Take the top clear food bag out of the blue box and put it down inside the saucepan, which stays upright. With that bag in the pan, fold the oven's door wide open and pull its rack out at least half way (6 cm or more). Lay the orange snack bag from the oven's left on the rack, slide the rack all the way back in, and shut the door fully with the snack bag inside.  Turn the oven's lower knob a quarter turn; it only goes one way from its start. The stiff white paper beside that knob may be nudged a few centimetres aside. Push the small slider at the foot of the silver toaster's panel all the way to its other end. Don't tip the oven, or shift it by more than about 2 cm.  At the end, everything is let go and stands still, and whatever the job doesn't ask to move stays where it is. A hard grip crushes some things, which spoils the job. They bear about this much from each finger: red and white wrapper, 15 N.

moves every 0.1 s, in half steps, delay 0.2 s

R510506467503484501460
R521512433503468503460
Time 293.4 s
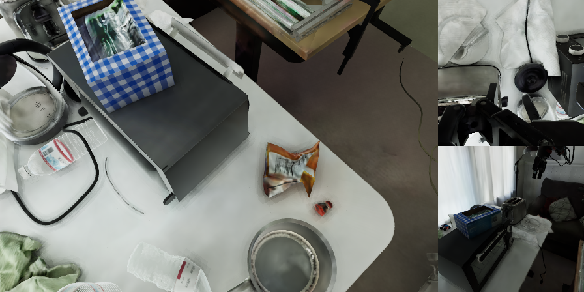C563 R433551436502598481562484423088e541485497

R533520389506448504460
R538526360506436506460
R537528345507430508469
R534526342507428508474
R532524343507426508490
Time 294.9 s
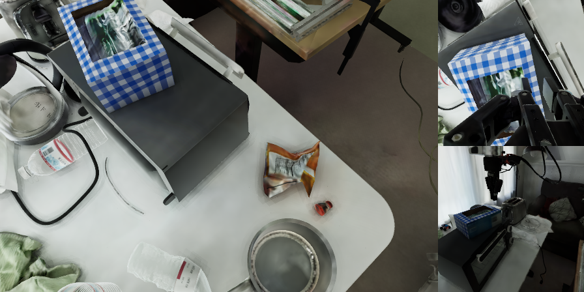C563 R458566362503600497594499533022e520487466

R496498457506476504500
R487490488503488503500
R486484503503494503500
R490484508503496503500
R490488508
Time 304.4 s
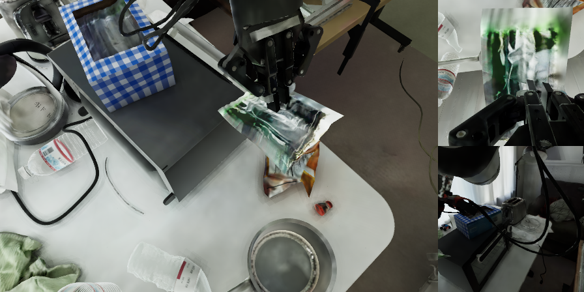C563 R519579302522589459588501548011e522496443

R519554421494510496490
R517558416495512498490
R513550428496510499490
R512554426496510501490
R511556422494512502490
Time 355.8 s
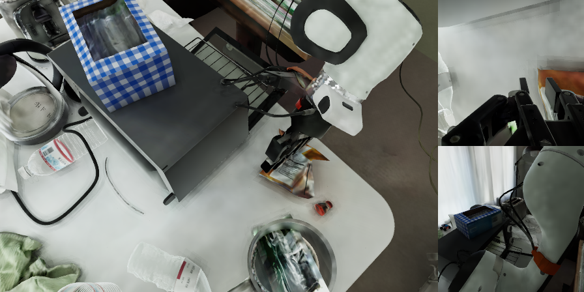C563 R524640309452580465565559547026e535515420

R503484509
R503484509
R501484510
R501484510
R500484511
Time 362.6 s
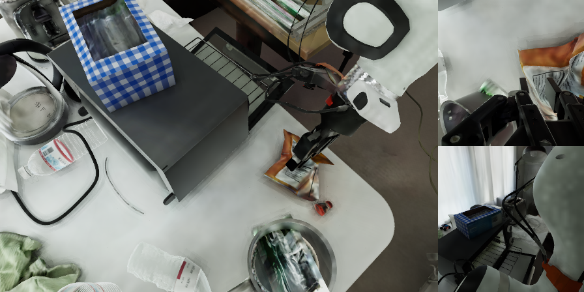C563 R536637308451580465566560546026e540515421

R504500501503524501500
R506500498503524501500
R505500496503520501500
R504500494503516503500
R505498496501512504500
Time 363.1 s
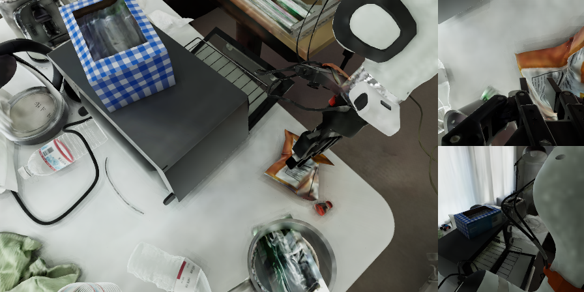C563 R536637309448580470570559539026e541516420

R505496496501510504500
R503494497501508502500
R503492497503506501500
R503490497503506501500
R503488497
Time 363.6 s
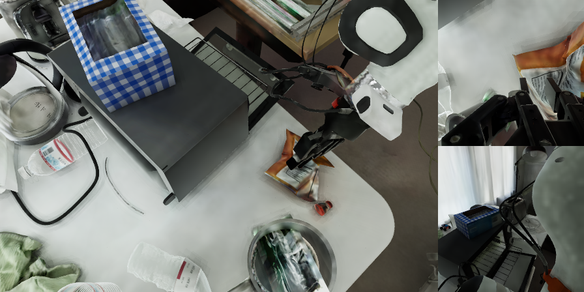C563 R537638309447580472572560536026e541517419

R501488497
R501488497
R501488496
R501488496
R501488496
R502488495
R504488494
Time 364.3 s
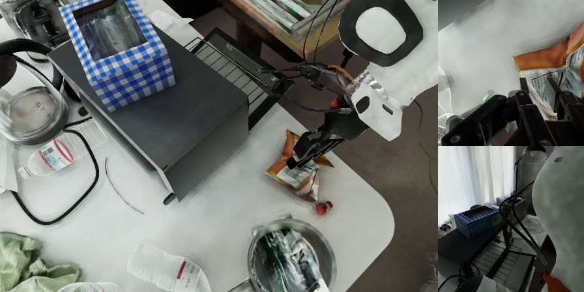C563 R536638309447581474573559535026e541517419

R502488493
R500490494
R498490494
R496492495
R497494497
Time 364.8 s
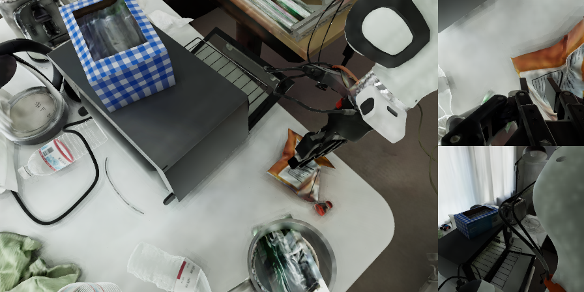C563 R537637309446580475573560535026e542518419

R499494498
R500496500
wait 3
R500492500
R500486500
R504470505
R508454510
R517448524497490503500
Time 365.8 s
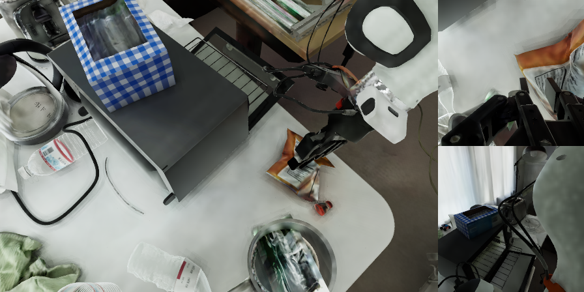C563 R537636308446580475572560535026e543517419

R522448539493482509500
R529464558490470514500
R527478567485462518500
R527490573483460519500
R525496578481460517500
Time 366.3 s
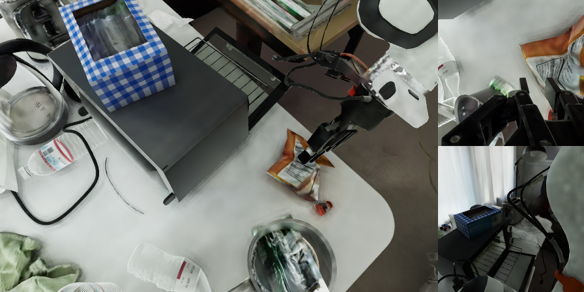C563 R542629310445576465564565541026e544512424

R526500574482462517500
R525502565483464512500
R523502555486470509500
R520504546489476506500
R517502536491480505500
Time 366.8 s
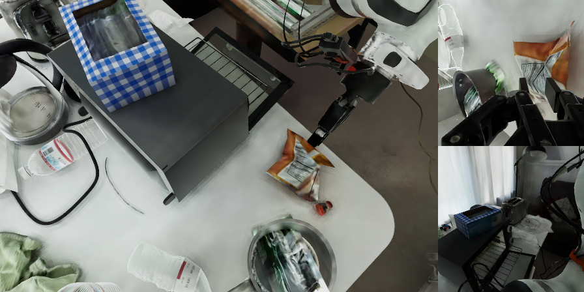C563 R546631319447566447547575547026e547506430

R514502529491482503500
R514502527491484503500
R511502526490486501500
R511502526492486501500
R510498524492488501500
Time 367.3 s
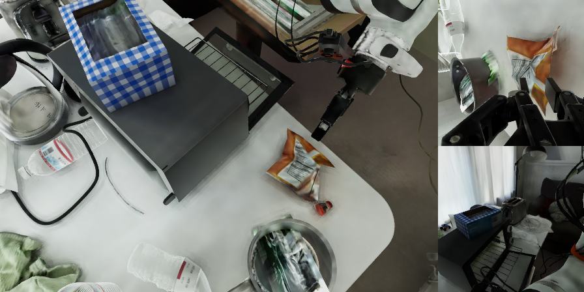C563 R549633323450561439537579549026e548505432

R507496521494490500500
R506492517494494500500
R505490513495496498500
R502488512493496498500
R502488512493496498500
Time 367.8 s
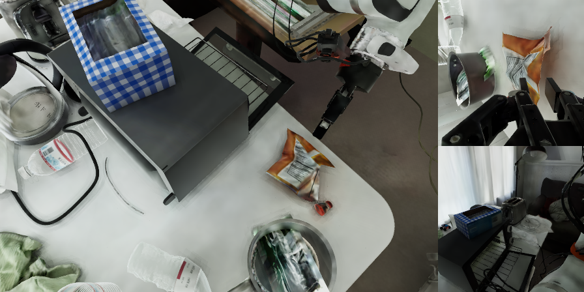C563 R550635324452560437534580550026e549505432

R502488512493496498500
R500490513
R500490511
R500492506
R501496502
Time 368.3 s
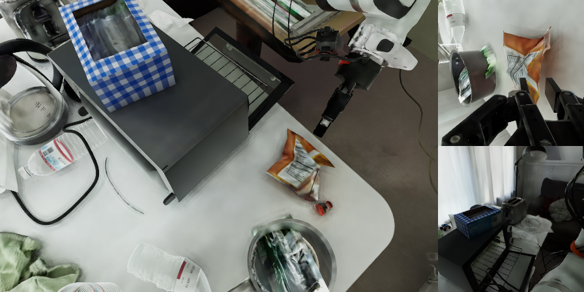C563 R550634325453559435534581548026e548504433

hold
R501504497
R501504497
R501504497
R501504497
R501504497
R501506497
R501506497
R501506497
R492518482502500499533
R480532467502500499533
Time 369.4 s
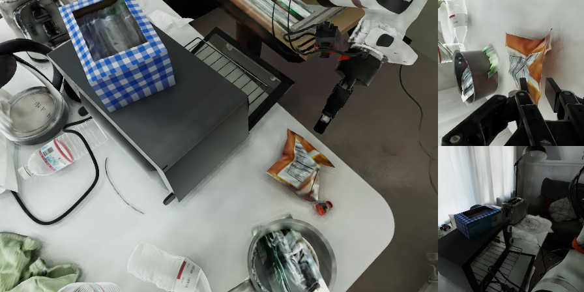C563 R550633326453559434534581548026e548503433

R472542455502500499532
R469548447502500499518
R475544452501500497505
R482540455
R486532460
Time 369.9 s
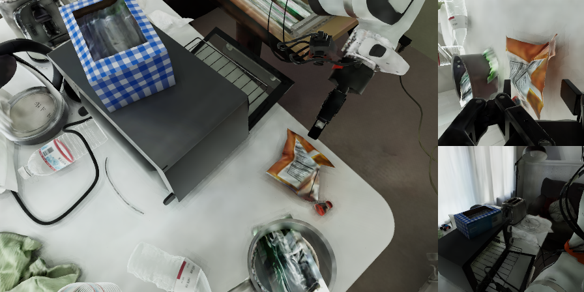C563 R546637322452558434533582547060e548506430

R490528465
R492520471
R491520475
R491518475
R491520475
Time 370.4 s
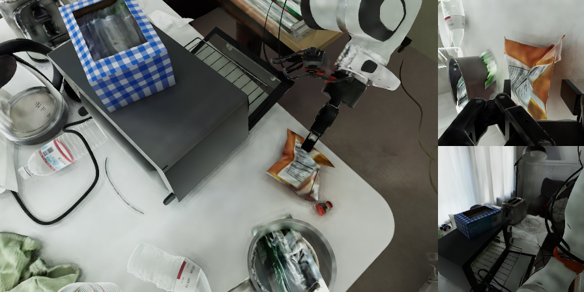C563 R544640318452557434533582547060e548510426

R489522474
R490522476
R493518479
R496516482
R499512485
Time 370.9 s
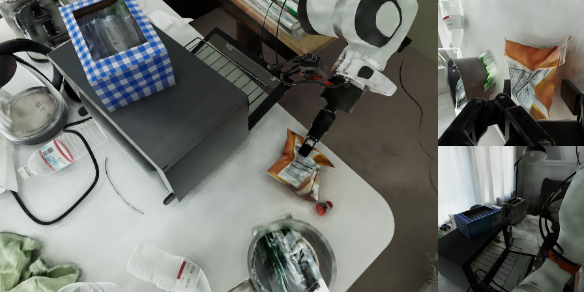C563 R543642316452557434533582547060e548512425

R500510487
R498510488
R498510488
R496508489
R497508491
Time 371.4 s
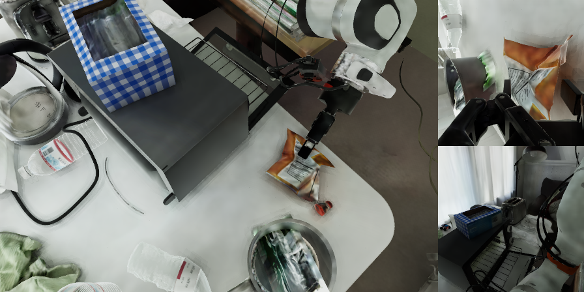C563 R543643316452558434533582547060e548513424

R499504496
hold
hold
hold
R503496501
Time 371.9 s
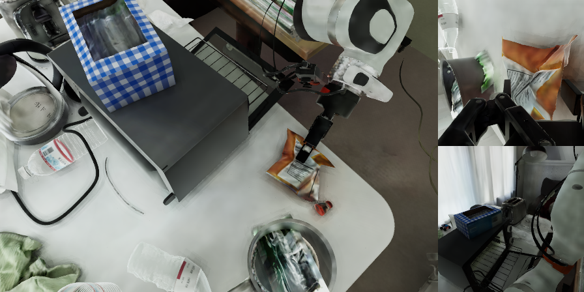C563 R542644314453559434535581548060e547514423

R503496501
R503496501
R503496501
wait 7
R499504503500500500489
R499510503500500500489
R499516504500500500490
R499516504
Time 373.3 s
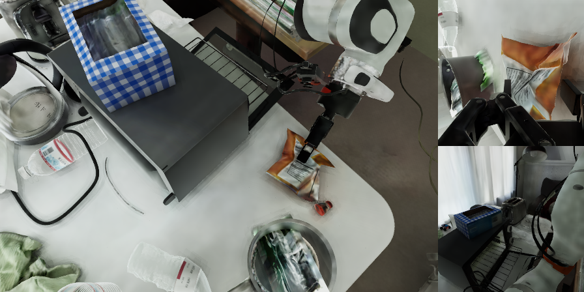C563 R543644314454559434534581548049e547514423

R499516504
R498516505
R498516505
R499514504
R499510503
R499508503
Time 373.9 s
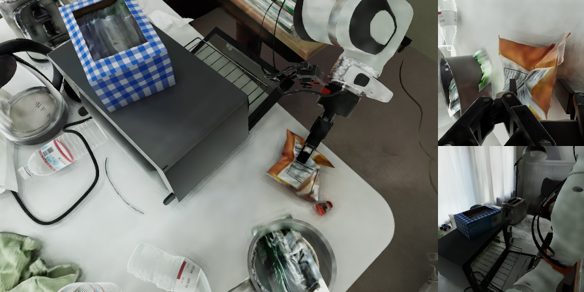C563 R543645315454559434533581549048e547514423

R498506501
R498506501
R499504503
R499504503
R501504502
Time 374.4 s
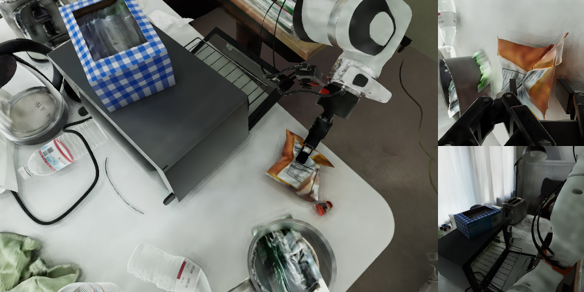C563 R543645315454559434534581548049e547515422

R501504502
R501504502
R501504502
R501504502
R500504500
R498498501500500500489
R497494499500500500489
R497494497493500505490
R498502501490500508500
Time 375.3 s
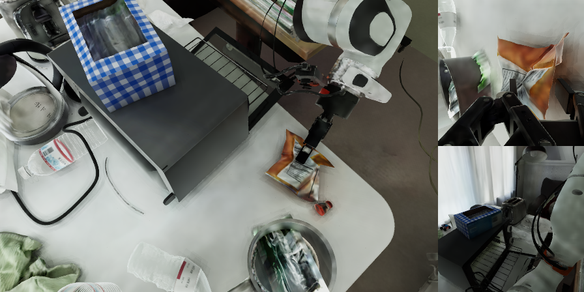C563 R542645314453558434534581548044e547515422

R498502501483500512500
R498502501480500515500
R502482506487500511500
R503460509494502506500
R510430522500504500500
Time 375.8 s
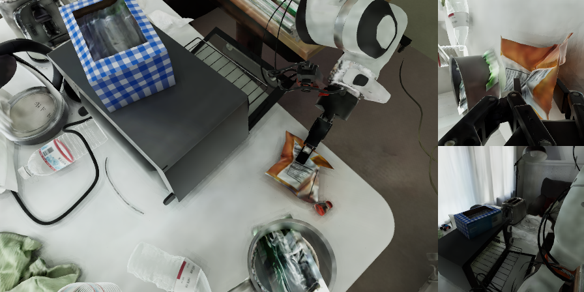C563 R542645314450550429529587541040e549516422

R515400537503508497500
R520372550505512496500
R523354560508512497500
R520348569509512497500
R514350576510512499500
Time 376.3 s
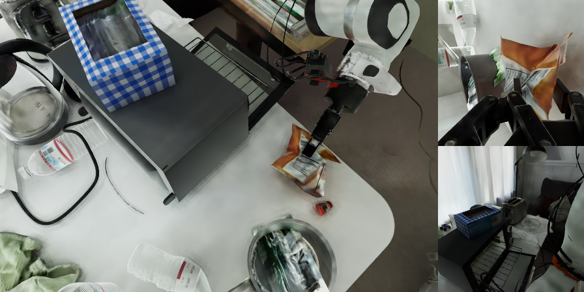C563 R546636317448550431532586539040e549510427

R489368591510512499500
R468384602510512499500
R444416606508510499500
R429440605508508499500
R427456593506506500500
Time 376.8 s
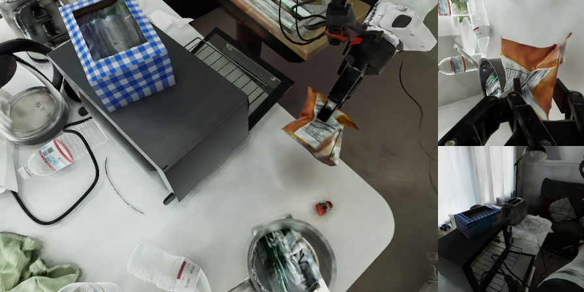C563 R547618328445555436537584540040e545497441

R423466588506506500500
R424468581504504499500
R434468572
R434468572501500496500
R433466574501500496500
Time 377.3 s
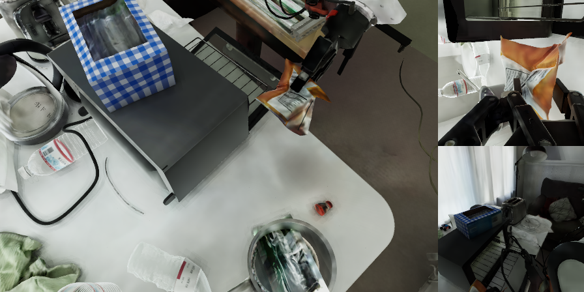C563 R535617342442556441538583542039e541491451

R437466568
R436466571499502496500
R435466574
R441468569498500494500
R440468570498500494500
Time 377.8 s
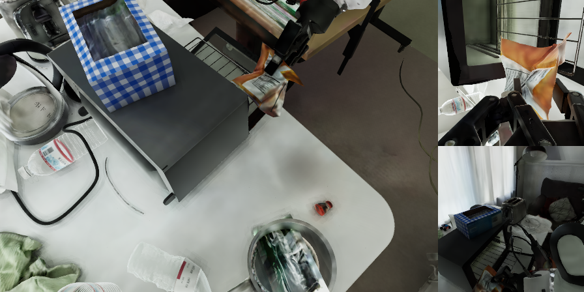C563 R523617353441558443539582543039e536488459

R441466567498500494500
R445466561
R458466550496500495500
R466466543
R475468536
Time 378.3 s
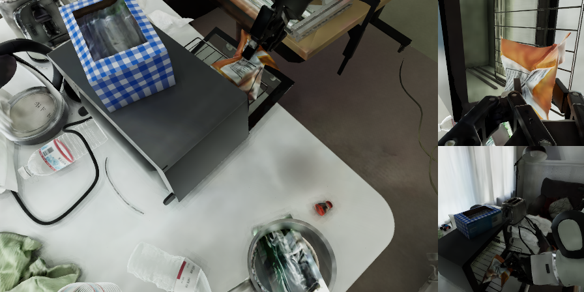C563 R511617365441559445540580544039e532485468

R477468531497500497500
R479470526
R483470523
R482470521
R482468521
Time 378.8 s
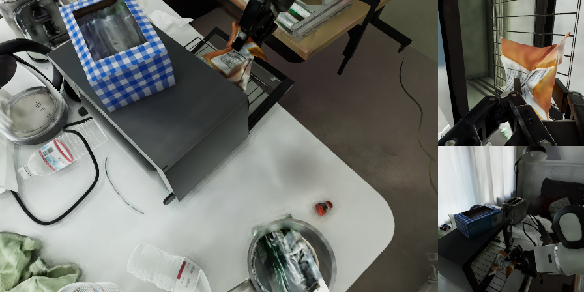C563 R507617370441560446541580543039e530485472

R481468519
R486468515
R491468511
R494468508
R498470507
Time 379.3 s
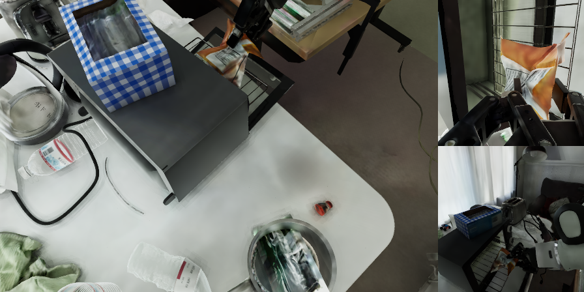C563 R505617372441560446541580544039e529484474

R498470505
R498470505
R497474503
R498480501
R498488501
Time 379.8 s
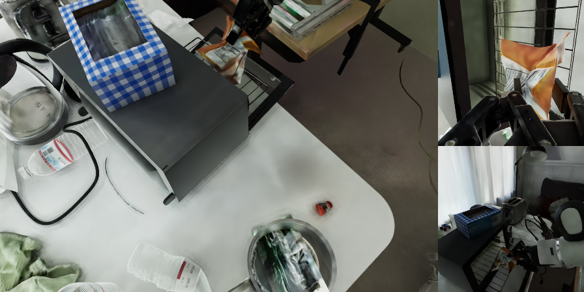C563 R505615373442560445542580543039e529484477

R499496498
hold
R499506496
R499506496
R499506496
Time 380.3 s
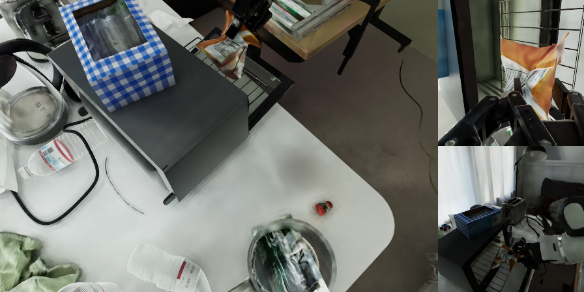C563 R505613373442559444542581542039e528484480

R499506496
R499506496
R499506496
R499506496
R501506496
R482512485499502498500
R465520472497502499500
R451524462495502498500
R448528459492504496500
R457528462492504496500
R469528466492504496500
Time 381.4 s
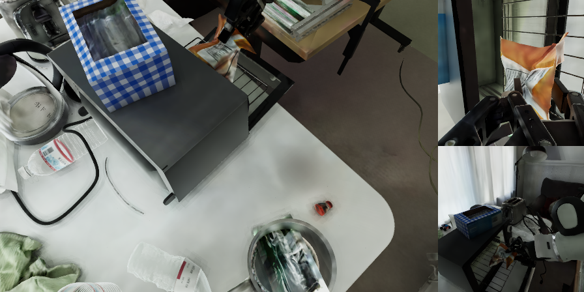C563 R498615371441559444541581542039e528484476

R479524469494502496500
R486520473494502496500
R488514477494500496500
R492510482492500496500
R495512485494500496500
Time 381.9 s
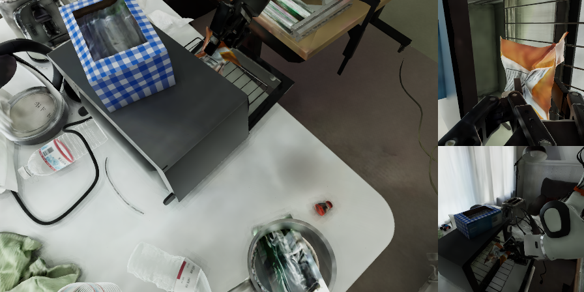C563 R492619367441558444542581540039e528486467

R497514486495502498500
R499516485495502498500
R501514485495502498500
R502508487495500498500
R502504489495500498500
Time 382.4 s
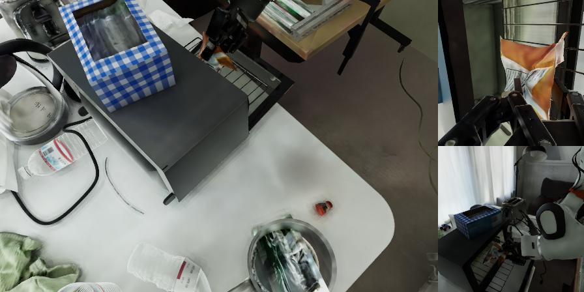C563 R491621366441558444542581540038e527486464

R503500490493500498500
R504498492492502496500
R504498492492502496500
R504498492
R502498495
